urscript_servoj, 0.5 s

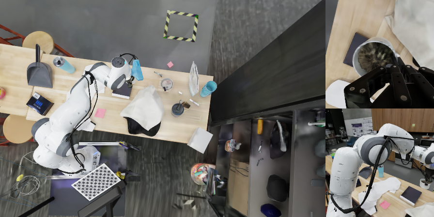R joints -37 20 0 -99 1 118 -140, 517 -384 237, -1 1 -100, -98 -21 1, 6. Camera 158 -611 1397, 14 0 -99, -4 -100 -1
servoj([-0.6438, 0.3420, 0.0014, -1.7290, 0.0104, 2.0526, -2.4350])
rq_move(236)

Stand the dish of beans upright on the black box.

servoj([-0.2717, 0.2602, 0.0276, -1.8800, -0.0064, 2.1379, -2.4477])
rq_move(255)
